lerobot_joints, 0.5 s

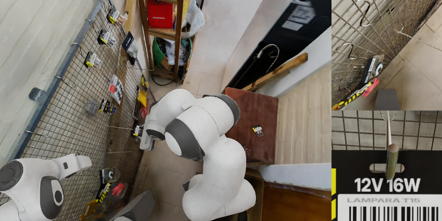R joints -14 31 25 -141 135 144 -138, 425 -62 211, 47 63 -62, 81 -59 1, 40. L joints 1 -39 -1 -159 0 119 45, 321 233 501, -2 0 -100, 1 -100 0, 78. Camera 169 -118 1219, 29 -13 -95, -44 -90 -2
{"right_j1.pos": -13.8, "right_j2.pos": 31.3, "right_j3.pos": 24.9, "right_j4.pos": -141.4, "right_j5.pos": 135.1, "right_j6.pos": 144.2, "right_j7.pos": -138.1, "right_grip.pos": 52, "left_j1.pos": 1.1, "left_j2.pos": -39.5, "left_j3.pos": -0.7, "left_j4.pos": -159.3, "left_j5.pos": -0.1, "left_j6.pos": 118.9, "left_j7.pos": 45.0, "left_grip.pos": 100}

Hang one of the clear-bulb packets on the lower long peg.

{"right_j1.pos": -16.1, "right_j2.pos": 36.3, "right_j3.pos": 24.1, "right_j4.pos": -140.8, "right_j5.pos": 133.2, "right_j6.pos": 132.7, "right_j7.pos": -141.7, "right_grip.pos": 48, "left_j1.pos": 1.1, "left_j2.pos": -39.5, "left_j3.pos": -0.7, "left_j4.pos": -159.3, "left_j5.pos": -0.1, "left_j6.pos": 118.9, "left_j7.pos": 45.0, "left_grip.pos": 100}
